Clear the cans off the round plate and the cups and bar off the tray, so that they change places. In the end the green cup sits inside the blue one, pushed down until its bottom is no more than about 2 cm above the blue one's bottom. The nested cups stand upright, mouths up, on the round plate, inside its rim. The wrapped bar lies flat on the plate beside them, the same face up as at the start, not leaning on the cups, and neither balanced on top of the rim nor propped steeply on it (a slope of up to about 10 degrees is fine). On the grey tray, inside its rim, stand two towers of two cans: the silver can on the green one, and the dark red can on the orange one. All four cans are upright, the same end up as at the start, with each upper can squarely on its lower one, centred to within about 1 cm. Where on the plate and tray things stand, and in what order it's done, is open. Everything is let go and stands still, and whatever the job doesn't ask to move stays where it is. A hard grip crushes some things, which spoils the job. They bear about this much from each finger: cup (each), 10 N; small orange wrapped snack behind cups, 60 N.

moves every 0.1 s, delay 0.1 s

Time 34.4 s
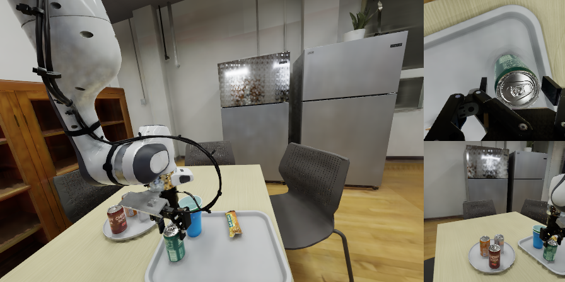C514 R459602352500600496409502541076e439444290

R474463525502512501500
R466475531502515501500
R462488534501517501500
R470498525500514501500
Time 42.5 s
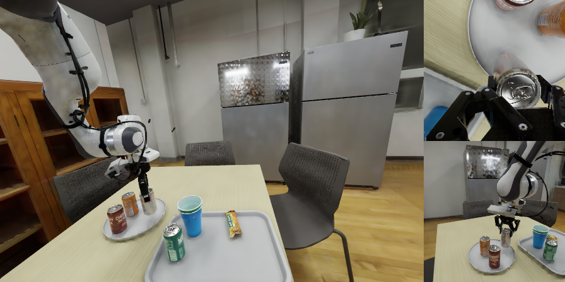C514 R423595396500600501457499590059e424454306

R521465456498495500490
R525463454498494500490
R530460451499494500490
R532459450499494500490
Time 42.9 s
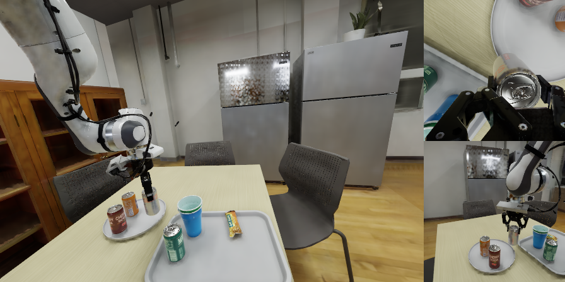C514 R429591389500600501453499588059e426449300

R532458449499494501490
R521465458499496501490
R519467459498496501490
R515470461498496501490
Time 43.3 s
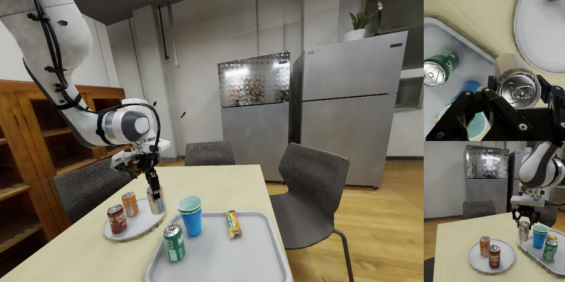C514 R439583380501600501447499585059e428443290

R515471462498497501490
R515472464499497501490
R513474467
R510476470
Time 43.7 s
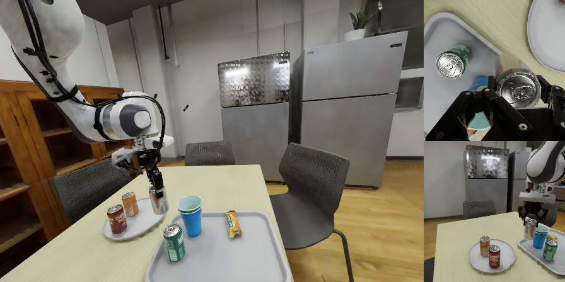C514 R444580375501600501444500583059e429440285

R507478473499499502490
R505480475
R504481476
R504481477499500502490
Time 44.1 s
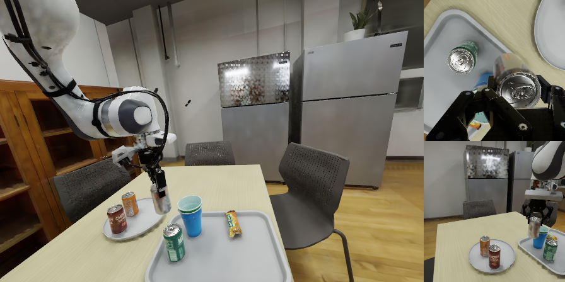C514 R447577372501600501442500581059e429438281

R504481477
R503482478
R501483480
R499484482
